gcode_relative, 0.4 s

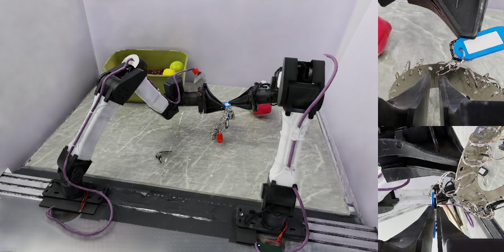R 380 -160 166, 19 93 -31, -19 -28 -94, 4. L 399 -123 133, 8 -99 10, -100 -8 3, 10. Camera -452 -143 705, 77 14 -62, 17 -98 0

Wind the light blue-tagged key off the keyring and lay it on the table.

T1 G91 G1 X-1.0 Y2.5 Z0.4 A0.0 B-0.4 C0.5 S0.0
T2 G91 G1 X0.0 Y-0.1 Z0.2 A-0.1 B0.0 C0.6 S8.8
